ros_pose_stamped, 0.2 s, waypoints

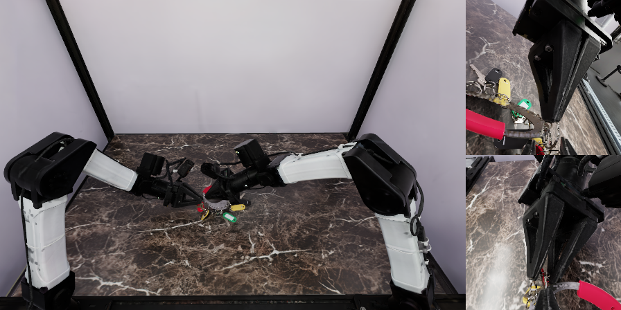R 291 72 95, -6 86 -50, 100 4 -6, 2. L 288 108 77, -23 -96 -16, -79 9 61, 19. Camera -171 2 656, 76 0 -65, -1 -100 0
right_pose: {position: {x: 0.2908, y: 0.0720, z: 0.0946}, orientation: {x: -0.611, y: -0.613, z: -0.328, w: 0.379}}
right_gripper: {position: 0.0017}
left_pose: {position: {x: 0.2884, y: 0.1080, z: 0.0773}, orientation: {x: 0.638, y: -0.413, z: 0.214, w: 0.614}}
left_gripper: {position: 0.0194}

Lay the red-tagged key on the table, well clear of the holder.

right_pose: {position: {x: 0.2904, y: 0.0721, z: 0.0948}, orientation: {x: -0.610, y: -0.613, z: -0.327, w: 0.380}}
right_gripper: {position: 0.0000}
left_pose: {position: {x: 0.2865, y: 0.1099, z: 0.0781}, orientation: {x: 0.647, y: -0.392, z: 0.185, w: 0.627}}
left_gripper: {position: 0.0182}
